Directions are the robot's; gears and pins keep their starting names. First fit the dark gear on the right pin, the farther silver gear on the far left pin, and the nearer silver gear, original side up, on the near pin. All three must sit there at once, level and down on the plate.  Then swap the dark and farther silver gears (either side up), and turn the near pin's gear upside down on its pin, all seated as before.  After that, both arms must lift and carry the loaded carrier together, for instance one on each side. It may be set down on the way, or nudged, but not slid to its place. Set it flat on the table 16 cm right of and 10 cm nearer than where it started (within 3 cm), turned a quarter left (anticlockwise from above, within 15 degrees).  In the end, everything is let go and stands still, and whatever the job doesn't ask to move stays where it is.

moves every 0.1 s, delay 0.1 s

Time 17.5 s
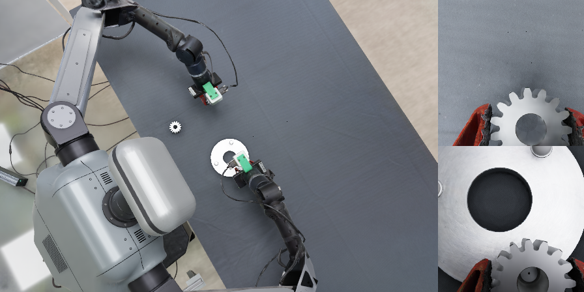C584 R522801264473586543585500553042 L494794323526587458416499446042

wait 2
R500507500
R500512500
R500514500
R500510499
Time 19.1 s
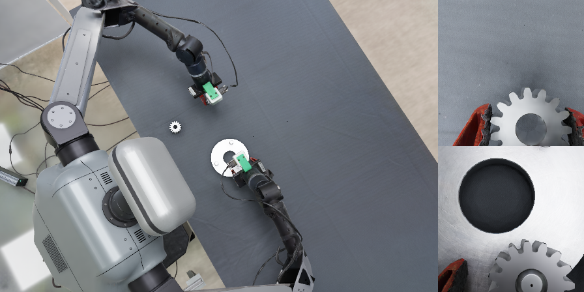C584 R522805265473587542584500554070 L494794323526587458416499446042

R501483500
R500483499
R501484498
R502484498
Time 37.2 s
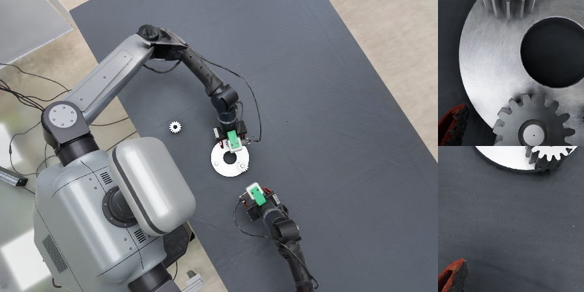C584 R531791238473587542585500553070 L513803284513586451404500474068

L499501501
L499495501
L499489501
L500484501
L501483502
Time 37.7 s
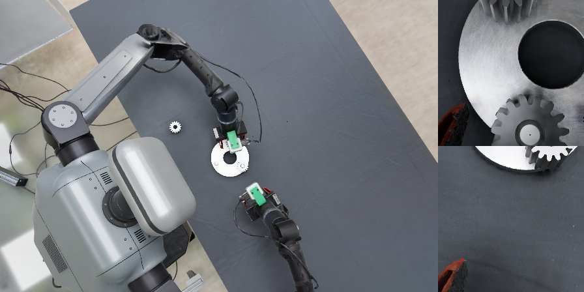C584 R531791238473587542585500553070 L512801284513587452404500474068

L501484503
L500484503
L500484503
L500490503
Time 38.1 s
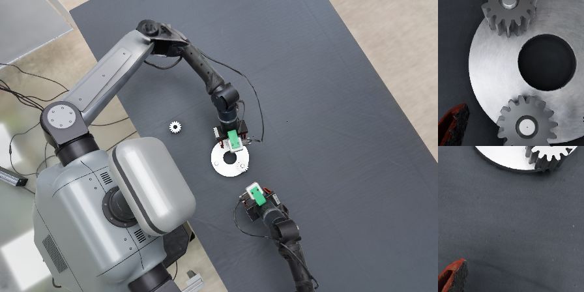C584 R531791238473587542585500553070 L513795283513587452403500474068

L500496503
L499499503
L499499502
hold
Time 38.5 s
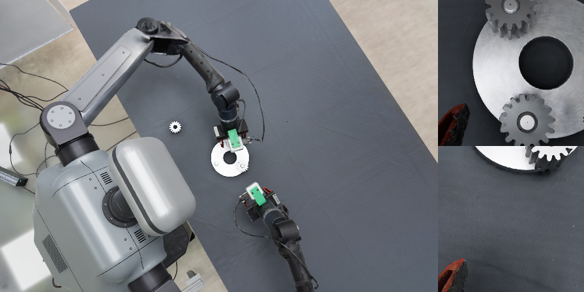C584 R531791238473587542585500553070 L513793284513587452403500474068

hold
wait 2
L495502504500498500500
L480506514500495500500
L460511525500492500500
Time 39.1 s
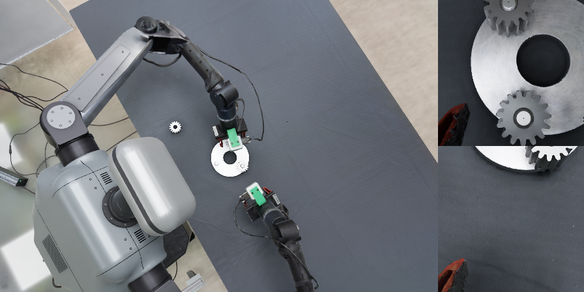C584 R531791238473587542585500553070 L511793285514587452404500472068

L439514534500488501500
L425512536501485502500
L417505532501484502500
L418497523500485501500
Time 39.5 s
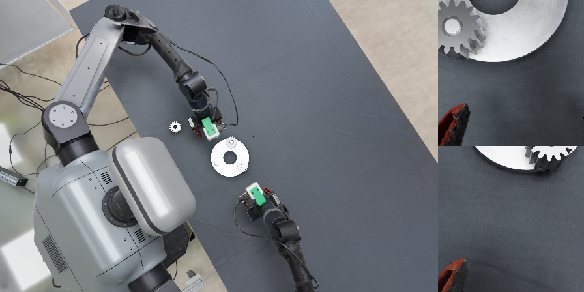C584 R531791238473587542585500553070 L489795295522587456410501457068

L426492516499487501500
L441490510499490501500
L462493506500493501500
L482497503500497501500
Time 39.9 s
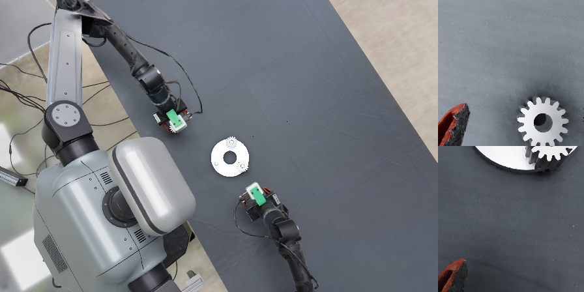C584 R531791238473587542585500553070 L464792300528587459418500443068

L495500500
hold
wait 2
L500506498500499499495
L500511498500499499495
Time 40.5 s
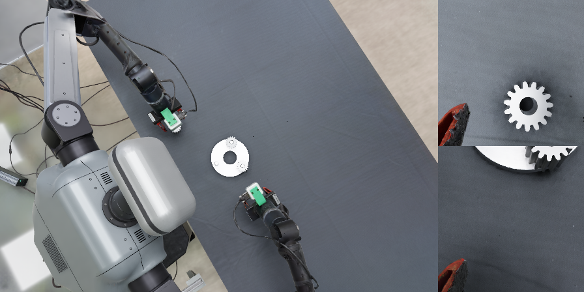C584 R531791238473587542585500553070 L461792301529587460419500442067

L498513497500499500500
L499513497500498500500
L500512496
L500510496
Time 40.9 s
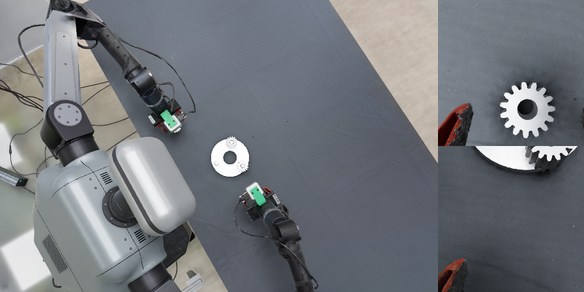C584 R531791238473587542585500553070 L461796300531587461420501440064

L500508497
L501507497499499500500
L501507498
L500507498
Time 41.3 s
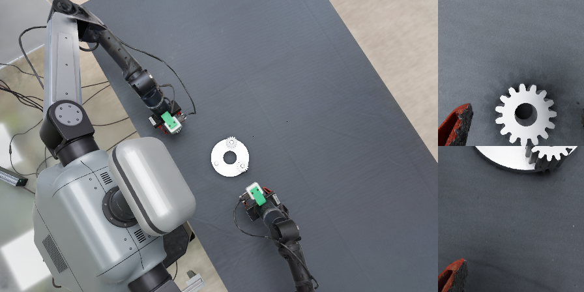C584 R531791238473587542585500553070 L461799300531587461421500439064

L500507498500499500500
L501506498
L501506497
L501505498
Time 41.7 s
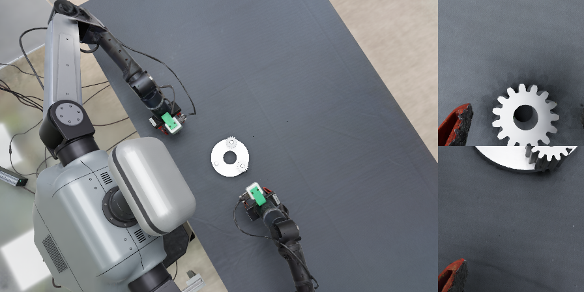C584 R531791238473587542585500553070 L461801299531587461421501438064

L500505498
L501504498
L501504498500499500500
L501504498
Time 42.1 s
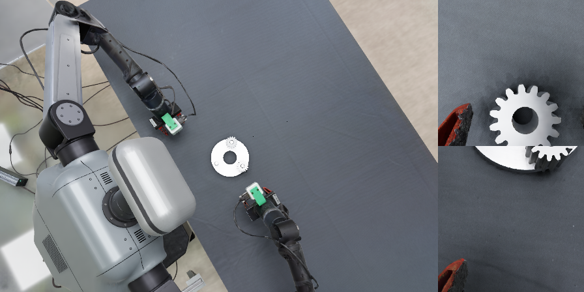C584 R531791238473587542585500553070 L461802299531587461422501438064

L500505498
L500505498
L501505498
L501504498499499500500
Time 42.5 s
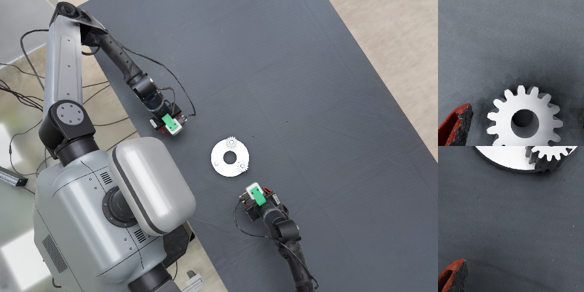C584 R531791238473587542585500553070 L461804299531587462422501437064

L501504498
L500504498
L501503499
L501501499
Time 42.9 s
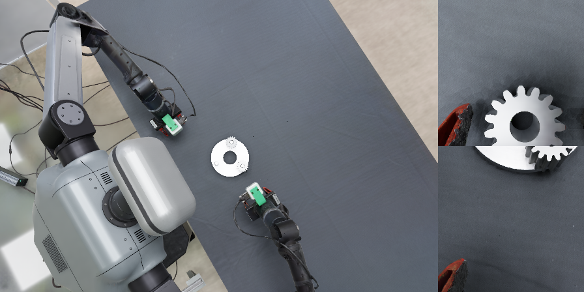C584 R531791238473587542585500553070 L461805299532587461422500437064

hold
hold
hold
hold
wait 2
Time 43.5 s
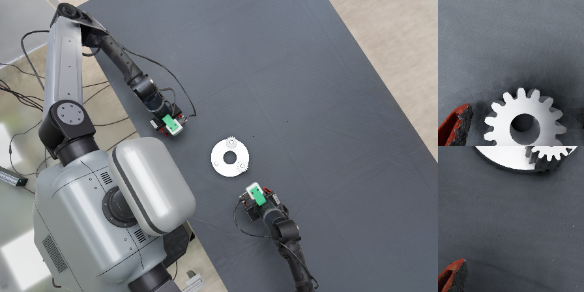C584 R531791238473587542585500553070 L461805299532586461422500437064

hold
L501501500500500500489
L502502501500500500489
L501501501500500500460
L501500501500500500460
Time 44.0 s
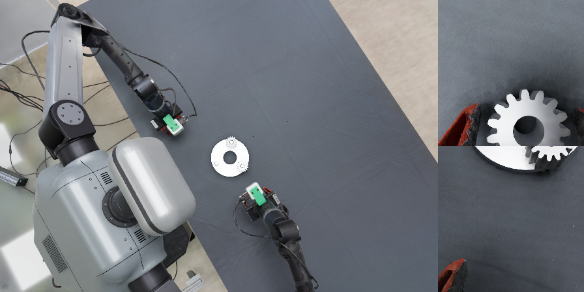C584 R531791238473587542585500553070 L461806299532586461423500437048

L500500500500500500460
L500500500500500500460
L500500501500500500460
L500494500
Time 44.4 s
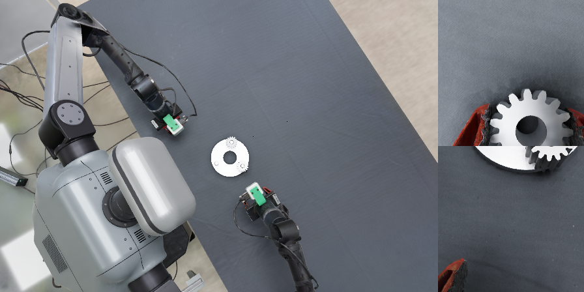C584 R531791238473587542585500553070 L461806299532586461423500437042

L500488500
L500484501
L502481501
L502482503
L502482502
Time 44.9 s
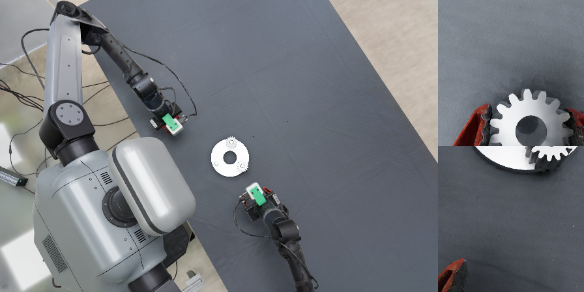C584 R531791238473587542585500553070 L461802298531587461422499437042

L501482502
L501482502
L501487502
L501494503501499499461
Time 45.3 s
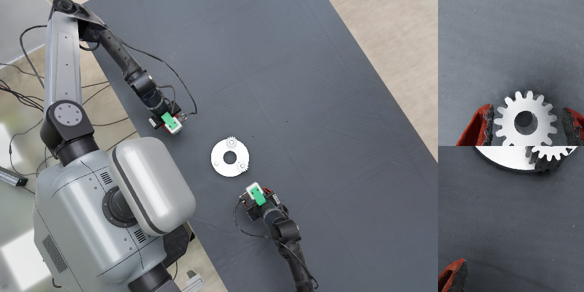C584 R531791238473587542585500553070 L462795298532586461422500437029

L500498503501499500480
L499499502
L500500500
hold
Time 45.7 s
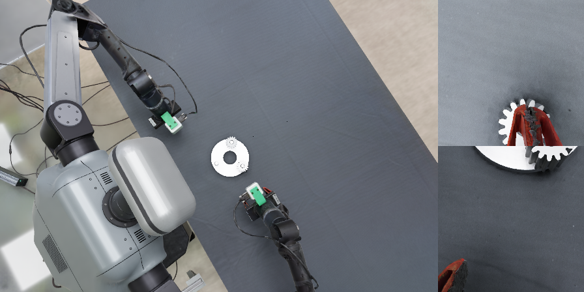C584 R531791238473587542585500553070 L462794298532586461423500436000

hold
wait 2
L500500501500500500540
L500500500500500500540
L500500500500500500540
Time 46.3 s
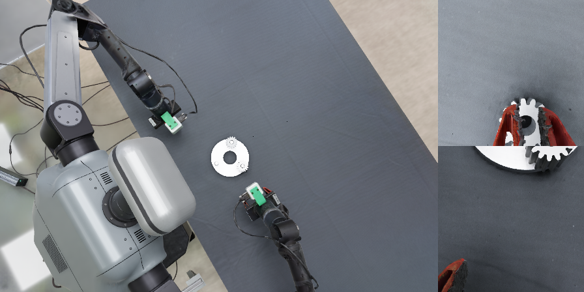C584 R531791238473587542585500553070 L462794298532587461423500436020

L500500500500500500538
L500500500500500500525
L500500500500500500511
hold
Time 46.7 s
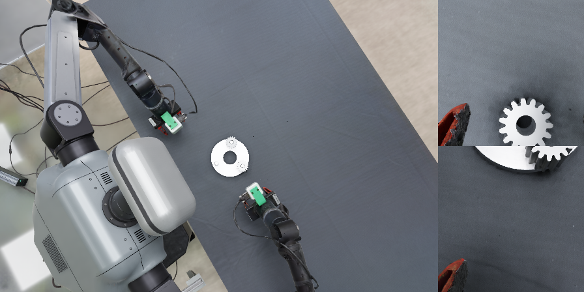C584 R531791238473587542585500553070 L462794298532587461423500436067

hold
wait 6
L499505501500500500494
L499509502500500500494
L498510501
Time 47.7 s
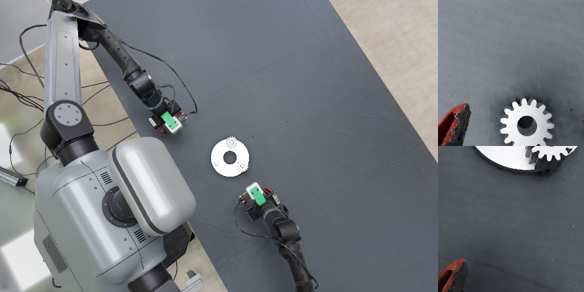C584 R531791238473587542585500553070 L462794299532587462423500436067

L498510501
L498509500
L498508500500499500500
L499508499
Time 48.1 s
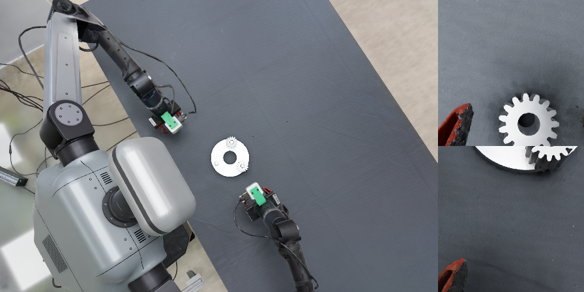C584 R531791238473587542585500553070 L461798299532587462423501436064

L499507499
L499506499
L499506499
L499505499
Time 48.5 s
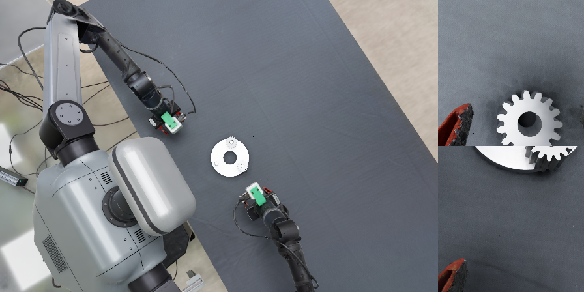C584 R531791238473587542585500553070 L461800300533587462424500435064

L499505499
L500504499
L500504499
L500504499
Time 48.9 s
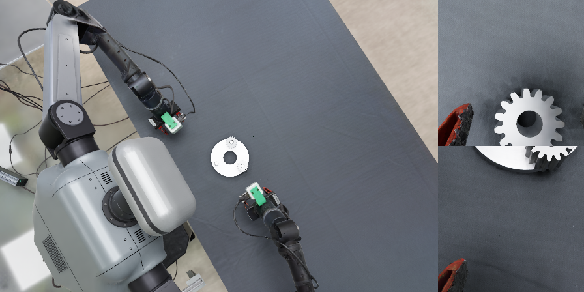C584 R531791238473587542585500553070 L460802300533587462424500435064

L500505500
L500505499499500500500
L499504499
L499504499
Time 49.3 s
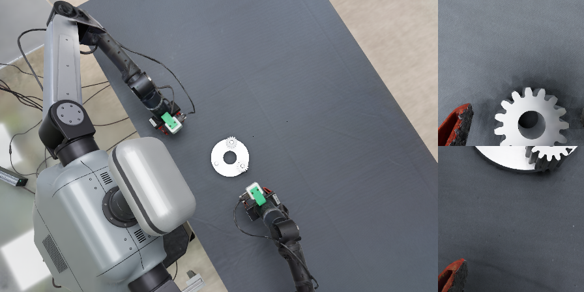C584 R531791238473587542585500553070 L460803300533586462424500435064

L499504500
L500505500
L500504499
L500502499
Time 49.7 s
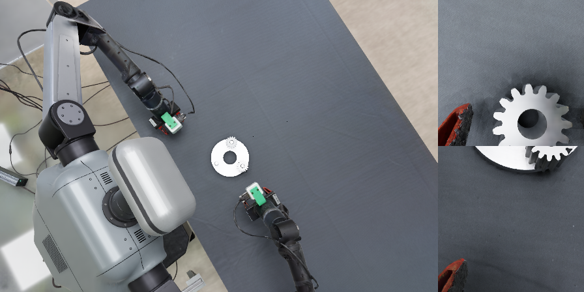C584 R531791238473587542585500553070 L460805300533586462424500435064

hold
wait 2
L500502498500500500490
L500502497500500500490
L500502498500500501460
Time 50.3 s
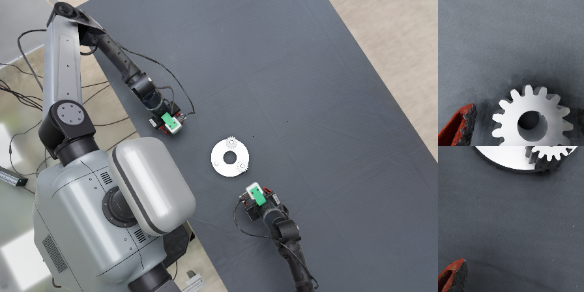C584 R531791238473587542585500553070 L460805300533586462424500435057

L500501499500500501460
L500500500500499500460
L500500500500499500460
L500500499500500500460
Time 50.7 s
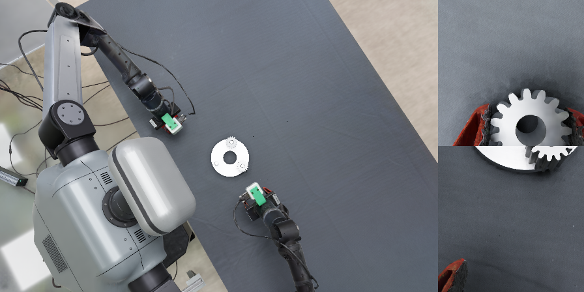C584 R531791238473587542585500553070 L460805300533586462424500435041

L500495500
L500489500
L500485502
L502481500
L502481502
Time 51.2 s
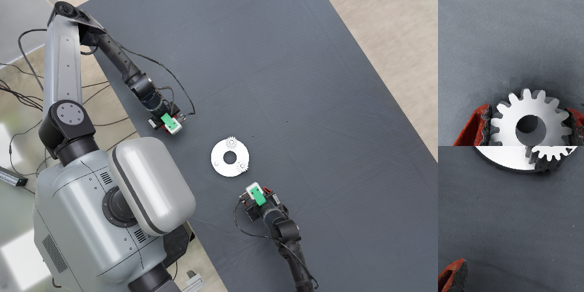C584 R531791238473587542585500553070 L460803299532587462424499435042

L502481502
L502481502
L502481502
L502486502
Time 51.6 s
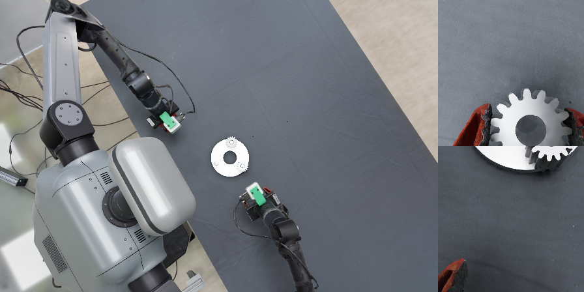C584 R531791238473587542585500553070 L460797299531587462424499435042

L502492502
L502496501
L501497501
L501497500
